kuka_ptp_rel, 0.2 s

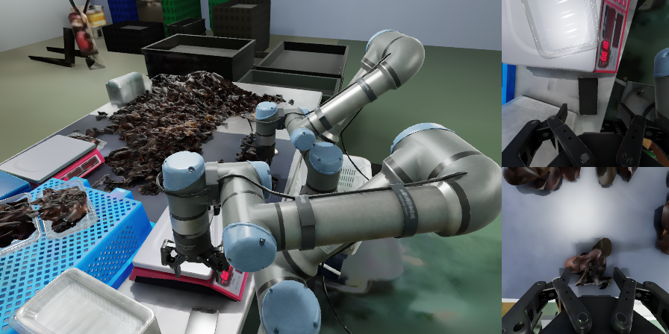R joints -67 -60 -157 -53 90 22, 232 -350 35, -1 0 -100, 0 -100 0, 78. L joints -65 -44 -139 -87 90 102, 225 264 179, 0 0 -100, -98 -21 0, 87. Camera -27 661 800, 25 -79 -56, -95 -30 0

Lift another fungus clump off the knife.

R: PTP_REL {A1 -3.77, A2 2.81, A3 4.99, A4 -7.67, A5 0.02, A6 -3.83}
R: GRIP(77.9)
L: GRIP(87.6)
